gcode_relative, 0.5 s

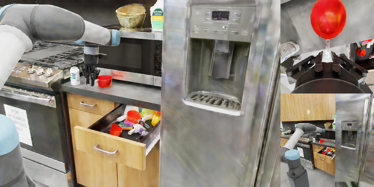R 708 383 50, -16 2 -99, -14 -99 0, 32. Camera -221 -554 496, 78 51 -37, 55 -84 0

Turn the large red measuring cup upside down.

G91 G1 X-1.8 Y0.0 Z-2.6 A-2.4 B-18.0 C0.4 S31.6
